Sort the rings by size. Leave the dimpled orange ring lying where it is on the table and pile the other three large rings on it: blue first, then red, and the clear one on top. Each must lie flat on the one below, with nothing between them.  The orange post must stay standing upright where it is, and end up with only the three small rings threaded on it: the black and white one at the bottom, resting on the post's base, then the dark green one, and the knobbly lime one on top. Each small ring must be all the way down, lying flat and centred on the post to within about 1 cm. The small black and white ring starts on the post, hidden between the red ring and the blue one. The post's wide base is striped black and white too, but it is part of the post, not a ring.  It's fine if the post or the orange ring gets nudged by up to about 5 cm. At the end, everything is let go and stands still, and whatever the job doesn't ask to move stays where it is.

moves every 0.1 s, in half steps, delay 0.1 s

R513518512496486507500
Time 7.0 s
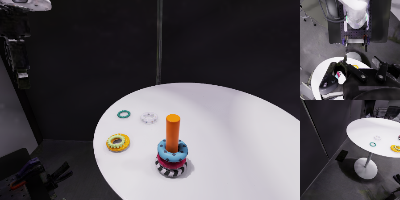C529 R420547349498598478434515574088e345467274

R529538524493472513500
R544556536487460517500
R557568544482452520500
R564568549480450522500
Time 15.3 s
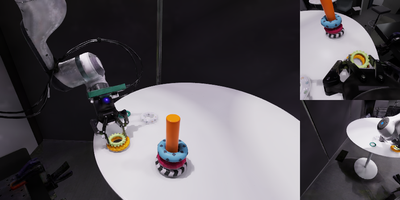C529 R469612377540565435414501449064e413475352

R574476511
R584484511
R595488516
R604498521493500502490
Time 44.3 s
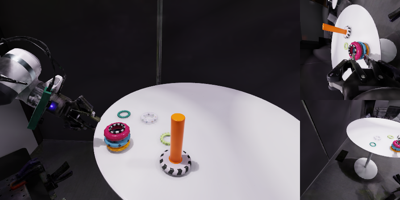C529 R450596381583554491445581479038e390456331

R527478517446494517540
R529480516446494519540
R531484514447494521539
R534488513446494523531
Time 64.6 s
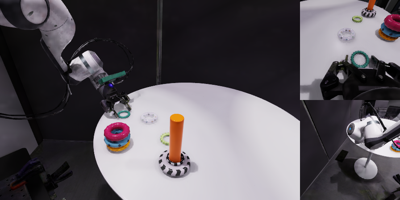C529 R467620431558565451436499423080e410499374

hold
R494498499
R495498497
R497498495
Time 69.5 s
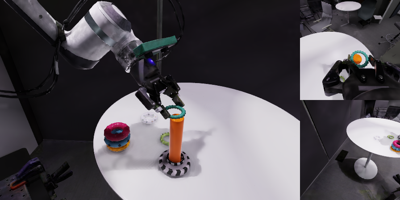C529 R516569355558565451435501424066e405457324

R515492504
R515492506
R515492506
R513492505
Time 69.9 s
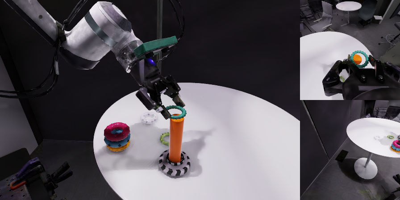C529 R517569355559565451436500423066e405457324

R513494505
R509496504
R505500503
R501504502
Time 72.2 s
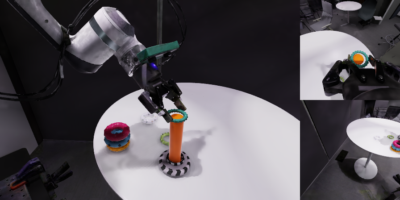C529 R518574355558565451436498423066e408459327

R512578503
R514584503
R514592503
R514596503
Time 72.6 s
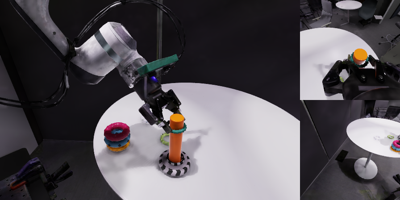C529 R518585355558565451436498423066e413463330

R512598503
R512580503
R510570501
R510558501
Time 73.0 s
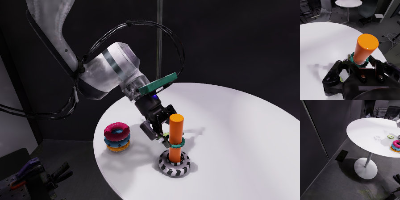C529 R518598355558565450436498423066e420468335

R508550500
R509542498
R509534498
R509528498
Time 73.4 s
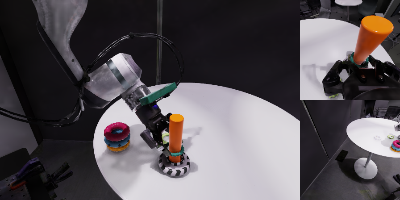C529 R518605355558565450436498423066e423472338

R508524500
R506522500
R506520500
R506520500
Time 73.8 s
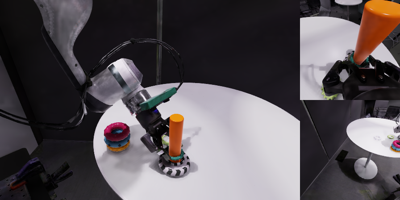C529 R518609355558565450436498423066e425474339

R506516500
R506510500
R506504500
R506500500
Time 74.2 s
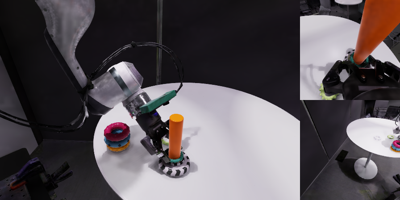C529 R518611355558565450436498423066e426475340

R506500500
R506500500
R502500499
hold
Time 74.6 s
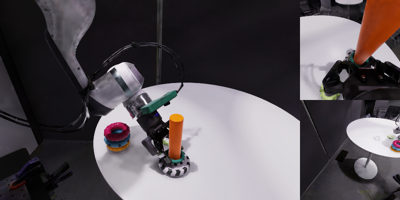C529 R519611355559565451437500423066e426475340

hold
hold
hold
hold
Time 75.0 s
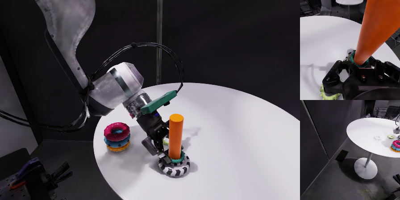C529 R519611355559565452437500422066e426475341

hold
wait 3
R498498500500500500514
R498498500500500500514
R480482513500500500514
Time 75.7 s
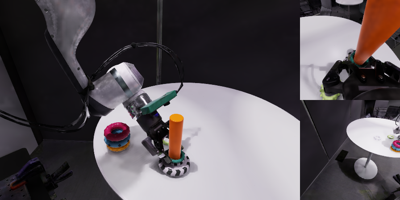C529 R519611355559564452437500423073e425475341

R461466529500500500507
R448454542
R439444546
R444450558
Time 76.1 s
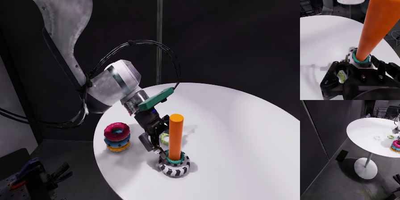C529 R515608361560565454438501421079e423474341

R454460567496506501500
R466472559496504501500
R485490566493504502500
R499502568493504502500
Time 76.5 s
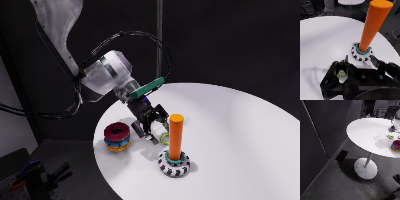C529 R510604372561565454438503422079e420473344

R507512568493504504500
R509518560493504504500
R510526550493504504500
R509526537493504504500
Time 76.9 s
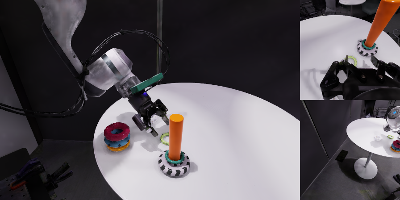C529 R511606381561564455438503421079e421476347

R509524529493504504500
R508520525493504504500
R505516522493504504500
R503512519495504505500
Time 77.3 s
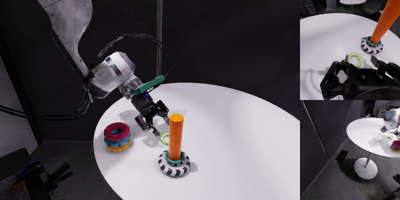C529 R513609385562564454438503421079e423480350

R501512519495504505500
R500510516495506505500
R500510516493506504500
R497506512493504504500
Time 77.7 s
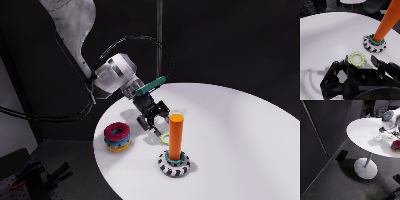C529 R514611387561564454438504422079e424482352

R496504507493504504500
R493502502493504504500
R494498500493504504500
R494498500495504505500
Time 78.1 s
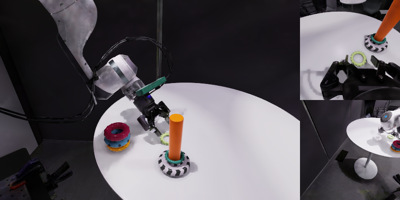C529 R514612388561564454438503422079e424483353

R493496502495504505500
R495498503495504505500
hold
hold
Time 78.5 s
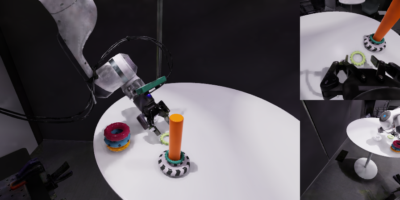C529 R513611388559564451437500423079e425484353

hold
hold
hold
hold
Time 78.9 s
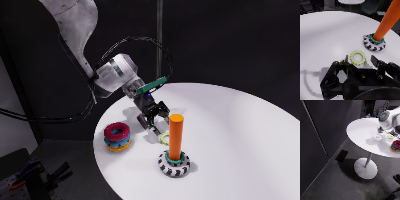C529 R513612388559564451436500423079e425484354

hold
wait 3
R505512495
R509522490
R513530489
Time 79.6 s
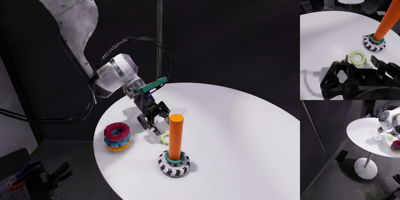C529 R513612388559564450436499423079e425485353

R515532489
R518530494
R517526498
R518524501505496497500
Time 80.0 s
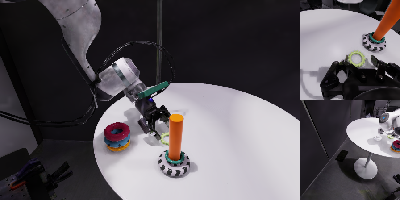C529 R514616385557564449435497424079e427487354

R517518504505494497500
R517518504505494495500
R518520503505494495500
R517518504505496495500
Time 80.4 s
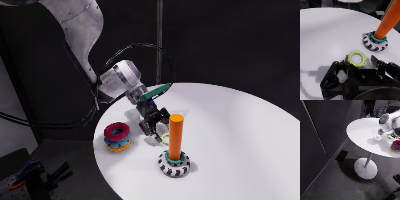C529 R515618385557565449435497424079e428488354

R515514504505496495500
R515510506505496495500
R513508505505496495500
R513508505505496495500
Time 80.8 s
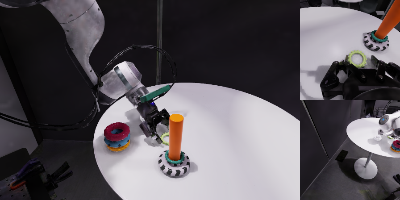C529 R515619384557565449435497424079e428489354

R513508505505496495500
R509506504503496495500
R505504503
hold
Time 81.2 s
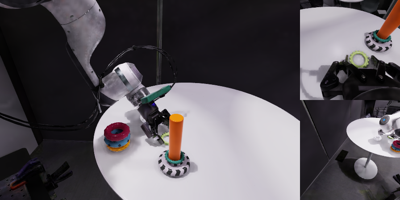C529 R517620385559565451436500423079e429489354

hold
R498496501
hold
hold
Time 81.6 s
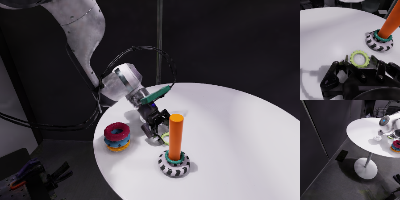C529 R517620386560564452437500422079e428489355

hold
hold
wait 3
R498498500500500500460
R498498500500500500460
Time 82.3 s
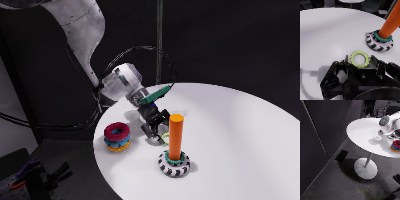C529 R517620385560564452437500422077e428489355

R498498500500500500460
R498498500500500500460
R499468498500500500460
R499438498500500500460
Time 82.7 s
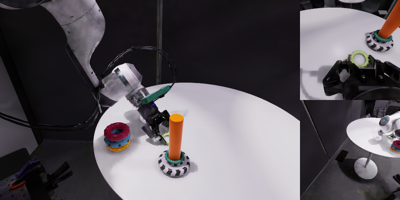C529 R517620385560564452437500422065e428488354

R498394493500500502460
R492360483
R487340470
R479336460497504505490
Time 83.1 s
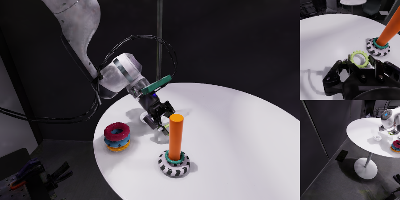C529 R520604387562563453438503422065e424481350

R476340448496504507490
R474346442496504507490
R473358427496502507490
R474366415496502507490
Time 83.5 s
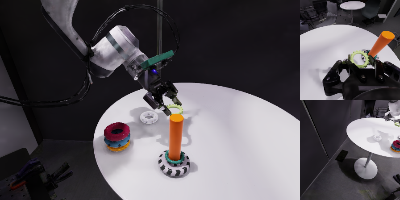C529 R520580382562563453437504422065e416469340

R476400401496502509490
R477432399496502509490
R478460408498502510490
R481486423498500508490
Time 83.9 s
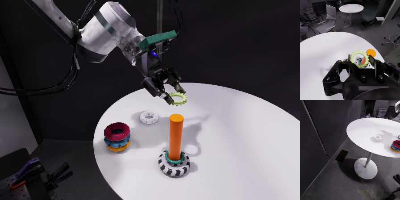C529 R520566369561562451436502423065e409461331

R484502440500500508490
R487508453500498506490
R493508463501496504490
R496504468
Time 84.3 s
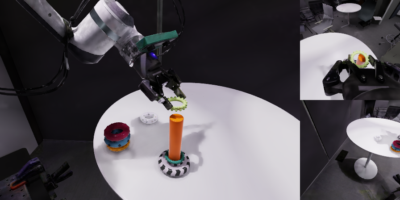C529 R518567361559564451435501424065e406459327

R497502472
R498500475
R498500477
R498500477
